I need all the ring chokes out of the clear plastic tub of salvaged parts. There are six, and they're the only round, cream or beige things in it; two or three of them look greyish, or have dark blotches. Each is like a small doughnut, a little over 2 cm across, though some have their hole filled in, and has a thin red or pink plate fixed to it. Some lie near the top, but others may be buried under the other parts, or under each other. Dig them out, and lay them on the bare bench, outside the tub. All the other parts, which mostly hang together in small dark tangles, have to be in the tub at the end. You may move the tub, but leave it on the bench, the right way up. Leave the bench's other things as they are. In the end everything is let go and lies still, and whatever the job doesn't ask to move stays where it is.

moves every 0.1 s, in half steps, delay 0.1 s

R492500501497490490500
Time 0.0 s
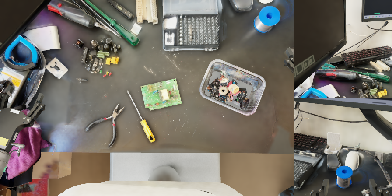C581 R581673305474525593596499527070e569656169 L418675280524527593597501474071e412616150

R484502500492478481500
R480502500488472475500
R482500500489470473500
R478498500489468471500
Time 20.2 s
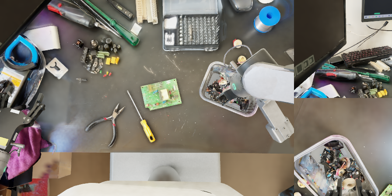C581 R540697282495600505415499447022e610596257 L418675280524527593597501474071e412616150

R481462524496546496500
R479470530496548496500e477490526
R479476528496548496500e478492524
R482482522496548498500
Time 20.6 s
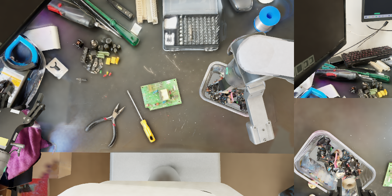C581 R537691284499600500402499481022e607593261 L418675280524527593597501474071e412616150

R490488517500526498500
R497492514502506500500
R499496508
R499496508
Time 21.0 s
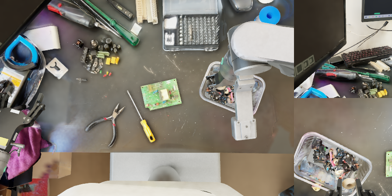C581 R535690285500600499400500492022e605593263 L418675280524527593597501474071e412616150

R499496508
R499496508
R499496506
R500498504
hold
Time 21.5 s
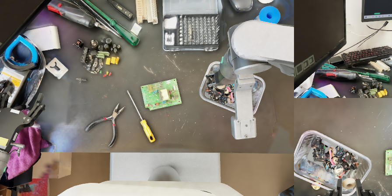C581 R535690286499600500400499492022e605593262 L418675280524527593597501474071e412616150

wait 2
R493502471500508500500
R486504442500516500500
R479516409498516500500
R476526397498516500500e487504513
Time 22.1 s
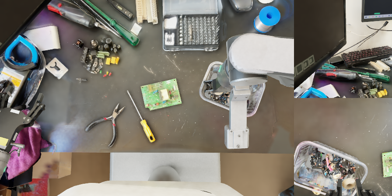C581 R533691278500600502400500503022e605594263 L418675280524527593597501474071e412616150

R482550418496516500500e478512522
R491568449496514500500
R497570472496516500500
R500564482496518500500
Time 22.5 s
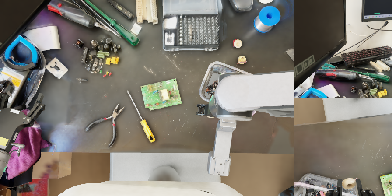C581 R530702267499600501401499516022e602598266 L418675280524527593597501474071e412616150

R501548490498512500500
R501536490498506498500
R499518494498502498514
R498506496498500500512
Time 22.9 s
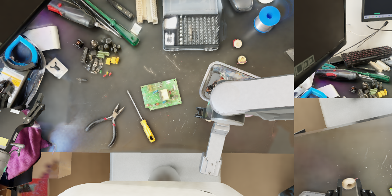C581 R530709267500600501403500522025e600603267 L418675280524527593597501474071e412616150

R500498496498500500508
R500496496
R498470498500502502500
R498444498
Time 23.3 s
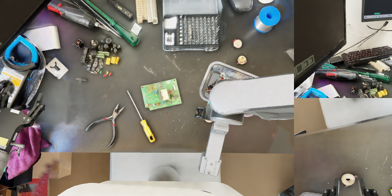C581 R530707266500600500403500524033e601601266 L418675280524527593597501474071e412616150

R506426521502510500500e518448484
R514418542502516500500e522442478
R525444573504518500500
R529476589502520500500
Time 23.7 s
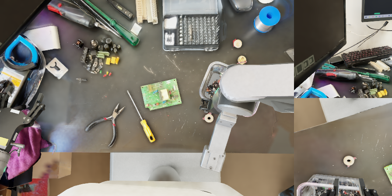C581 R533693273500600500405500532033e604594263 L418675280524527593597501474071e412616150

R532494584500522500500
R529498571502520500500
R523500553502520500500
R516500542500520500500e494484503
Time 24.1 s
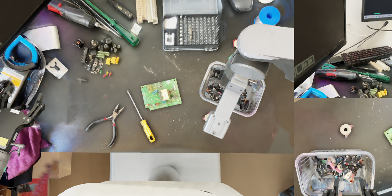C581 R539693288500600500411500546033e606592261 L418675280524527593597501474071e412616150

R508500521500512500500e493484505
R505500509
hold
R498502498
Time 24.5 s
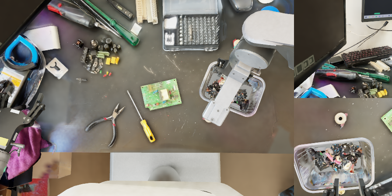C581 R540693291500600500414500551033e606591261 L418675280524527593597501474071e412616150

R496502498
R498500498
R498500498
hold
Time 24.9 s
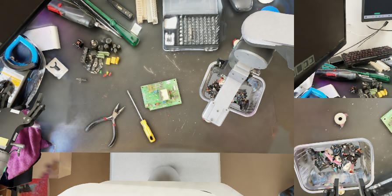C581 R540693291500600500414500551033e605590262 L418675280524527593597501474071e412616150

R498506496502474498500
R498512496507448495500
R499514494507442493500
R499514494507442493500
R499516494507442491500
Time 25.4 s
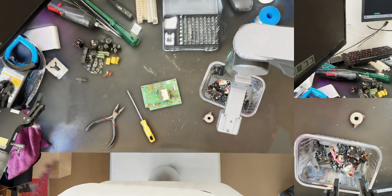C581 R540696290503600507401502513033e603589264 L418675280524527593597501474071e412616150

R497516494507442491500
R497516494507442493500
R499516494507442493500e504516500
R501516494507442493500e508524497
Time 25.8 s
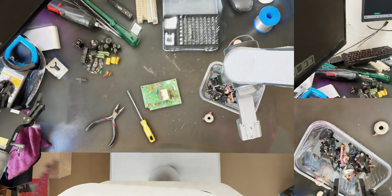C581 R540699290505599515405510469033e601589265 L418675280524527593597501474071e412616150

R499518492505444494500
R501516494502466496500
R502514496500488498500
R502522502e506532499
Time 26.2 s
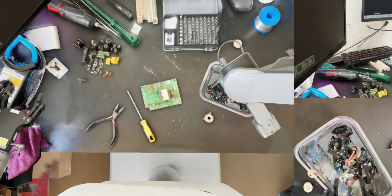C581 R539702290503598519417513446033e602593265 L418675280524527593597501474071e412616150

R501532506e504540498
R502530502
R502522502
R500514504
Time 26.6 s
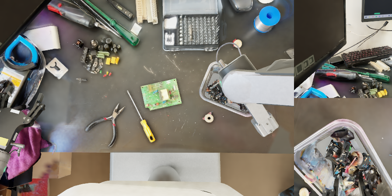C581 R540707291503598519418513445033e602597265 L418675280524527593597501474071e412616150

R502510502
R502506502500500500494
R502502502500500500494
R502500500500502498487
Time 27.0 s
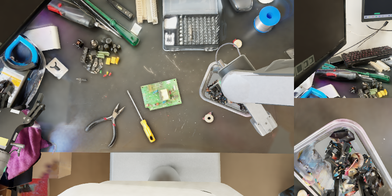C581 R540708291503598519418513445029e602598265 L418675280524527593597501474071e412616150

R500500500500502500487e502510498
R498500502500500500487e504510496
R502502500500500500488
R502500500500500500494
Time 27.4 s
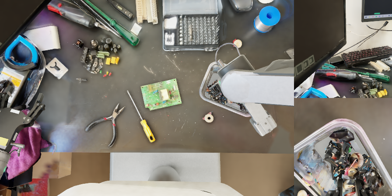C581 R540708291503598519417514445021e602599265 L418675280524527593597501474071e412616150

R502500500500500500494
R500500500500500500494
R500500500500500500504
hold
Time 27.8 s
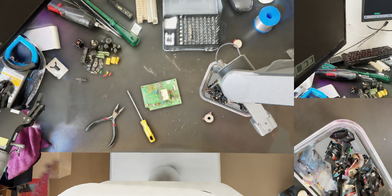C581 R540708291503598519417513445021e603599265 L418675280524527593597501474071e412616150

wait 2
R500492498
R500482498
R496472496
R496466498
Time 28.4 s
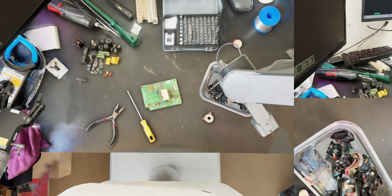C581 R540705290504598519417513446021e604598264 L418675280524527593597501474071e412616150

R494456495
R494448495
R488448503496522504500
R483452512489546507500
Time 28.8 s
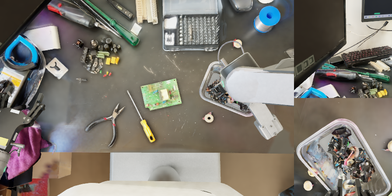C581 R539697287504599515413511451021e604594263 L418675280524527593597501474071e412616150

R477462530489552509500
R475472534489552509500
R479480530487552507500
R481484526487552507500
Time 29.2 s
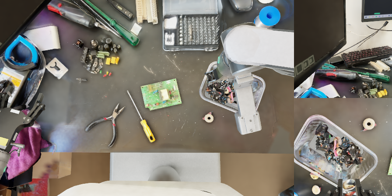C581 R534691292502600503401502488021e602592265 L418675280524527593597501474071e412616150

R490492519493530505500
R497498510500506502500
Re496492504
Re496490504
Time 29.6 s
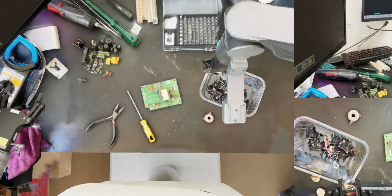C581 R533690294499600500400499501021e601591266 L418675280524527593597501474071e412616150

hold
hold
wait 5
R464504517
R428508535500498500500
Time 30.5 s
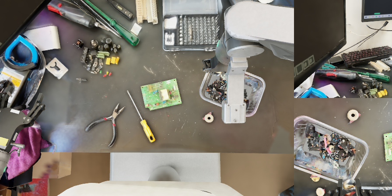C581 R531690295500600500400500501021e597591269 L418675280524527593597501474071e412616150

R413534542
R416560540500496500500
R450576519498494498500e430536537
R480582504e458538520
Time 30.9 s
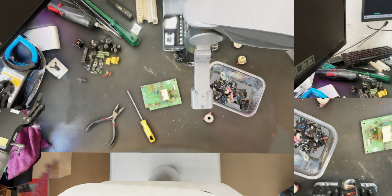C581 R515699303499600501400499498021e584596277 L418675280524527593597501474071e412616150

R500566498
R503550494498498500500
R502524498500498500514
R502508496498500500512
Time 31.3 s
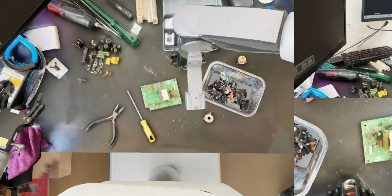C581 R515709302500600500400500496024e579601279 L418675280524527593597501474071e412616150

R500498500500500500508
R500494502
R502462500
R502432500
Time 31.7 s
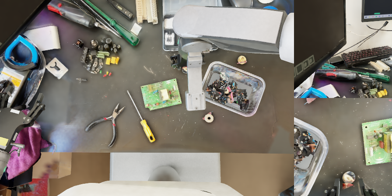C581 R516707302500600500400500497031e581599278 L418675280524527593597501474071e412616150

R530420485498498502500
R558422468496496502500
R585452452496498500494
R598482442496498500494
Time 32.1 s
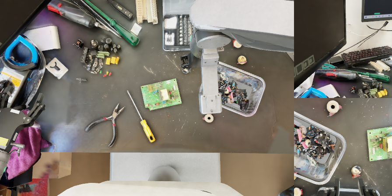C581 R525693296500600497400499495030e592592272 L418675280524527593597501474071e412616150

R595500439494498499487
R582500448494498499489e564486444
R562498460494498499494e545486456
R549498471494498499500
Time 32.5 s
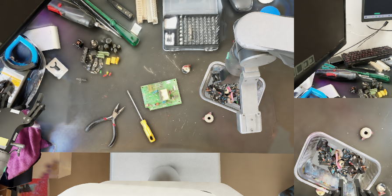C581 R542693285501600493400500492017e604589262 L418675280524527593597501474071e412616150

R526498484
R509500495
hold
hold
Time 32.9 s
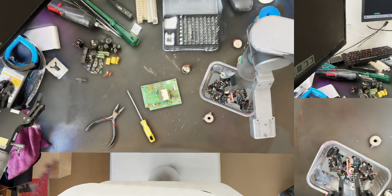C581 R545693283501600492400500492017e609590257 L418675280524527593597501474071e412616150

hold
R504532500509498513494
R508566503518498526494
R509562487506502517495
R504544484
R498530498e497526506
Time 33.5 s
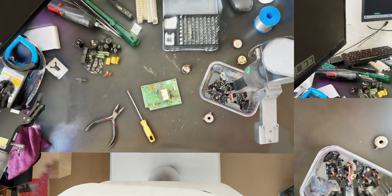C581 R546703284489599500401489490010e613595253 L418675280524527593597501474071e412616150

R498524498e498524504
R498516498
R500510500
R500506502
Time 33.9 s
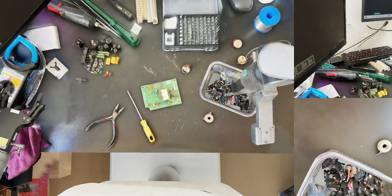C581 R545707283489599499401489490010e613598254 L418675280524527593597501474071e412616150

R500504502
R500504502500500500495
R500502502500500500495
R500502502500500500495
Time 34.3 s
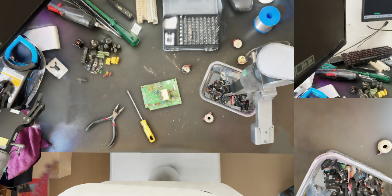C581 R545707283489599499401489490001e612599254 L418675280524527593597501474071e412616150

hold
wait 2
R500500502500500500504
hold
hold
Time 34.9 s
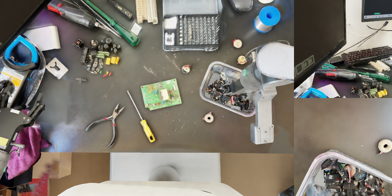C581 R545707283489599499401489490000e612598254 L418675280524527593597501474071e412616150

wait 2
R502490500
R502482500
R504458502
R506440503
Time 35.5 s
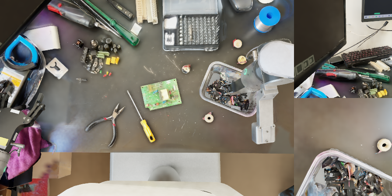C581 R546704283490599498401489490000e613597253 L418675280524527593597501474071e412616150

R518432518503506494500
R531434529503510488500
R533450535505512486500e503484492
R532466537503516486500e498486502
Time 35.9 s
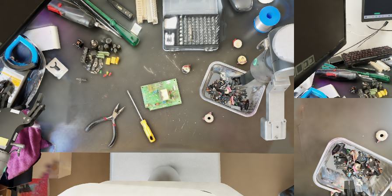C581 R551692287497600499400496496000e615593250 L418675280524527593597501474071e412616150

R518484522501510492500
R507494511
hold
hold
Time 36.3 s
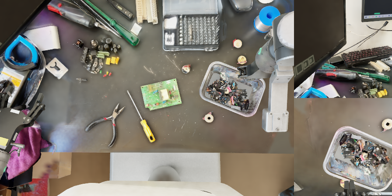C581 R553690290500600500400500500000e614591252 L418675280524527593597501474071e412616150

R488506483492510501526
R471512465482520502526
R468516461476522502519
R470516463476522500500
R484512482488514499500e480490522
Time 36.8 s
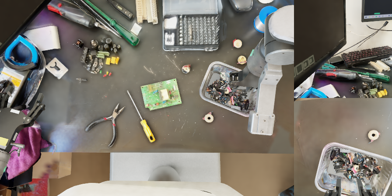C581 R547692282497599484401499517026e611591255 L418675280524527593597501474071e412616150

R496506496e491488511
R502498502
hold
hold
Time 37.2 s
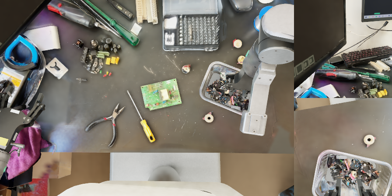C581 R546693281497599483402500518026e610591257 L418675280524527593597501474071e412616150

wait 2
R498508500505478507495
R494514499513456511495
R491518491513450513494
R489520491513450515500
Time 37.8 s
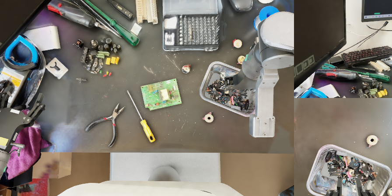C581 R545695282494599490401493492021e611592256 L418675280524527593597501474071e412616150

R491520491513450515500
R491520491513452513500
R491520491513452513500
R491520491513452515500e521534472
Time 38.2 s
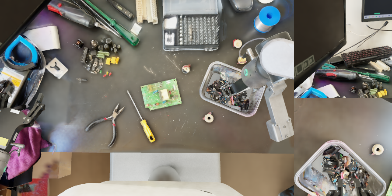C581 R543699282486599498412487454019e614596252 L418675280524527593597501474071e412616150

R495518489507468511500e514528479
R497518488502484504500
R495524493500494502500
R494532495
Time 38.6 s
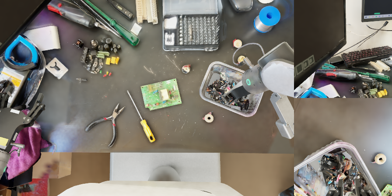C581 R542703281481598500422485440019e615600250 L418675280524527593597501474071e412616150

R496530498
R496524496
R498514498
R500510498
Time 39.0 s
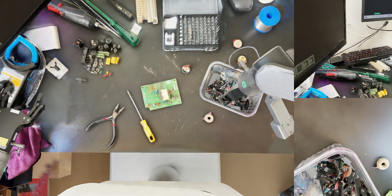C581 R541707281481598499422484440019e614601252 L418675280524527593597501474071e412616150

R500508498500500500494
R500506498500500500494
R502504498500500498491
R504504500500500498492
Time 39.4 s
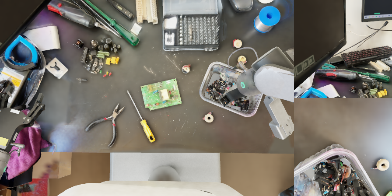C581 R540708281481598499422484440011e614602252 L418675280524527593597501474071e412616150

R504504500498500498494
R504504500498500500494
R504502500500500500495
R504502498500500498504
